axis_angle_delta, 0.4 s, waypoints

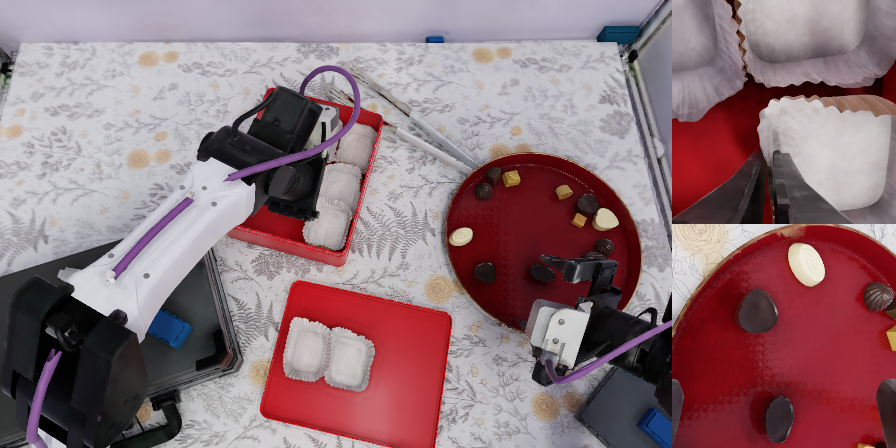R 270 -264 134, 54 62 -57, 82 -22 53, 88. L 427 25 52, 27 -31 -91, -35 -91 21, 2. Camera 146 -1 755, 34 -2 -94, -3 -100 1

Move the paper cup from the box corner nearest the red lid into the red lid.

right position: 0.0 0.0 0.0
left position: -1.5 -0.3 7.4; rotation: 0.42 -0.63 0.66 0.6; gripper: 0.2
